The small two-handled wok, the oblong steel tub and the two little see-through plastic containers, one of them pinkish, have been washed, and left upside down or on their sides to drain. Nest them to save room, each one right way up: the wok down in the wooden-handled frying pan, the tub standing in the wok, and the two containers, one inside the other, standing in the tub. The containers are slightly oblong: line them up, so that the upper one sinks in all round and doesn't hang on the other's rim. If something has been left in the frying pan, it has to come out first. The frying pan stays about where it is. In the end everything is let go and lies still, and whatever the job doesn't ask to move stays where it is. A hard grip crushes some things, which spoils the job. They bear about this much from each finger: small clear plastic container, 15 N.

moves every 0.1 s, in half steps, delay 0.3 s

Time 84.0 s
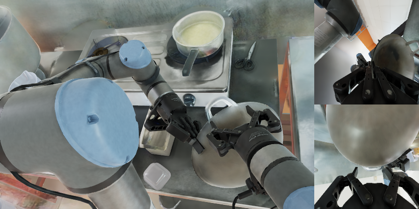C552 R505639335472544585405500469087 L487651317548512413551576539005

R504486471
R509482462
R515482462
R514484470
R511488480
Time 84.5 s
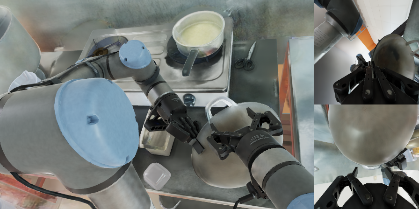C552 R505638332472544585405500469087 L487651317548512413551576539005

R505494491
R502498498
hold
hold
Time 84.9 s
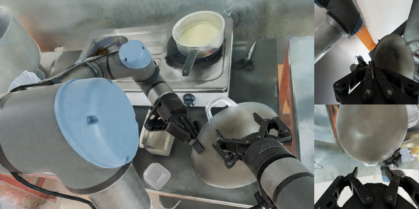C552 R508635327472544585405500469087 L487651317548512413551576539005

hold
hold
L500498502500498500495
L499492508499494506495
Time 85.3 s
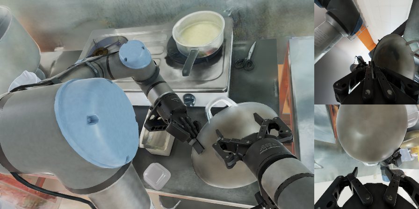C552 R508635327472544585405500469087 L487651317548512413551576539005

L497480519500488512495
L492470527499484520495
L489458536500478526495
L487450538498472533495
L484440543499464536495
L482432543497460537495
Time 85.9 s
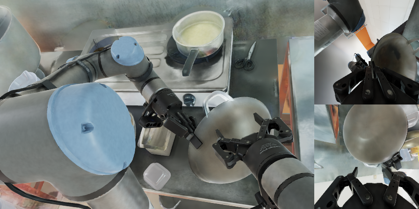C552 R508635327472544585405500469087 L486647320553516417541581542005

L478426543493456539495
L477422541491452538495
L475418538489448538495
L474416534488446534495
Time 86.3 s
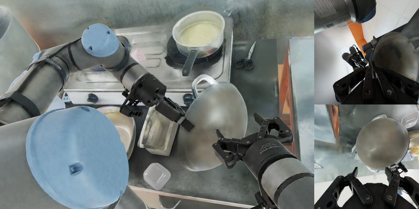C552 R508635327472544585405500469087 L482636328566528430512588546005

L474416528486444532495
L477418521486444528495
L478420515483446526495
L481426511485448522495
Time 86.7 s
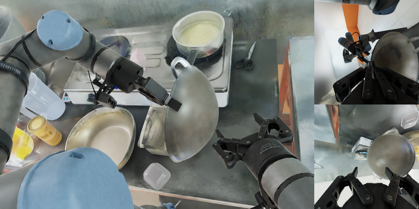C552 R508635327472544585405500469087 L478621334577541451476590538005

L485432508484450518495
L489440506488454514495
L492448503489462510495
L494458501491470507495
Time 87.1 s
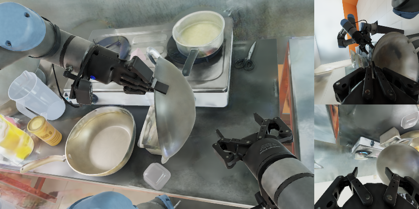C552 R508635327472544585405500469087 L474607337583550474452586516005

L496470501493476505495
L496482501496484503495
L498490502500494500495
hold
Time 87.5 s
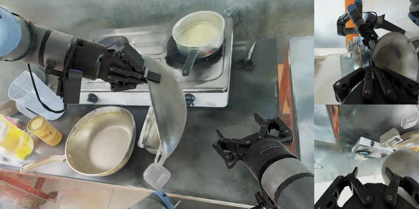C552 R508635327472544585405500469087 L472599337583554490445584498005

hold
hold
hold
L498504502498500502495
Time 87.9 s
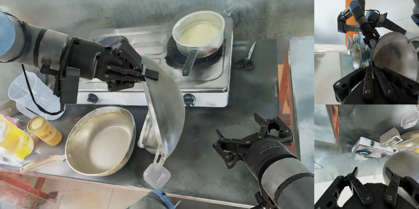C552 R508635327472544585405500469087 L472597337583555493445583494005

L489518506491502507495
L473540508482504515495
L457564514473504522495
L442584520466504531495
L431602528461504538495
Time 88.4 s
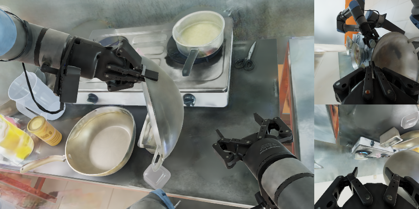C552 R508635327472544585405500469087 L471599337582557491443582492005

L420614535458504546495
L413624544459500554495
L406634553462498560495
L402636562467494565495
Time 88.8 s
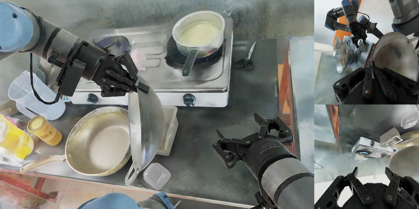C552 R508635327472544585405500469087 L460614342569568475427565478005

L402638566471492569495
L407634569477490570495
L413628572485488569495
L423616573491488566495
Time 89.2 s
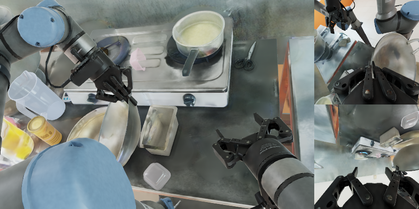C552 R508635327472544585405500469087 L445636350544580460411532466005

L433602570498488561495
L444588562501490552495
L455570553504490544495
L469554537502492532495
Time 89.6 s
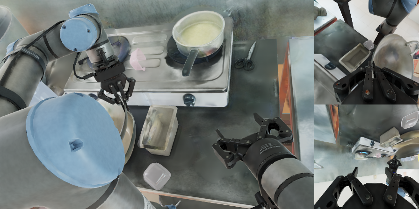C552 R508635327472544585405500469087 L427661365506588453411483457005

L481532523503496520495
L491514509501498508495
L496504501
hold
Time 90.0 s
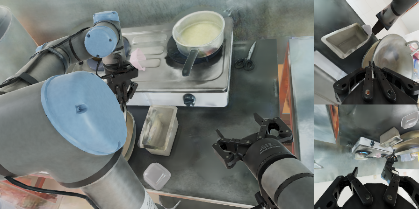C552 R508635327472544585405500469087 L420673374486588454421462452005

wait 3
L497534494498500502495
L496594484497500506495
L497616476497500508495
L500572484
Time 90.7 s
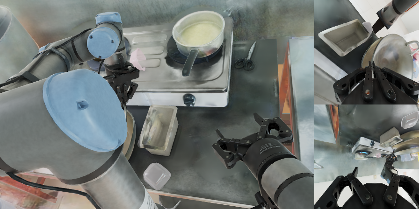C552 R508635327472544585405500469087 L419675375484588455422461451005

L499520494
hold
hold
hold
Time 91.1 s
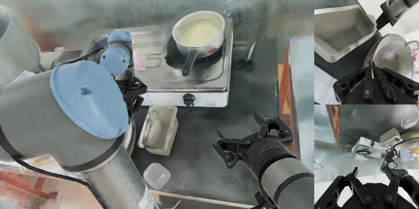C552 R508635327472544585405500469087 L419690372481586453424457452005

L500500502500500500514
L500500502500500500510
L500500502500500500510
L502500500
hold
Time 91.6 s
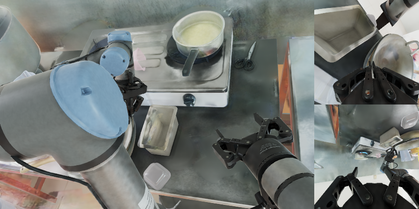C552 R508635327472544585405500469087 L418690372481586453424457452010

hold
hold
hold
hold
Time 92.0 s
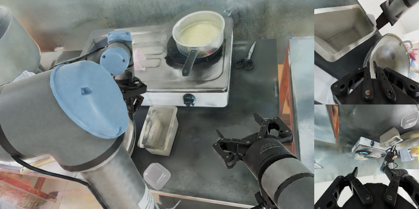C552 R508635327472544585405500469087 L418690372481586453424457452015

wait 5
L508476515
L518430540
L521410550
L514444530
L505484507
hold
hold
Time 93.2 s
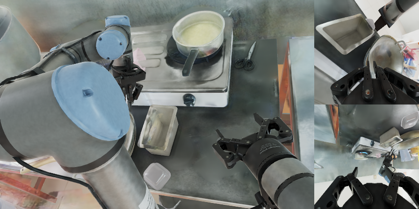C552 R508635327472544585405500469087 L420680378481586453424457452015

hold
L508500497502504498500
L527500490505514491500
L552496481512530484500
L577494471519546477500
L592492461525558474500
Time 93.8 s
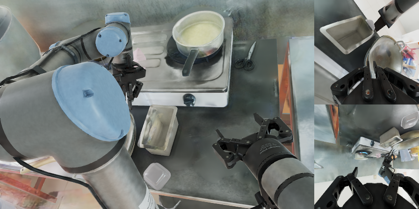C552 R508635327472544585405500469087 L421678379481586453424457452015

L600494452526568472500
L603494443526572472500
L601494440527574474500
L591494441527570478500
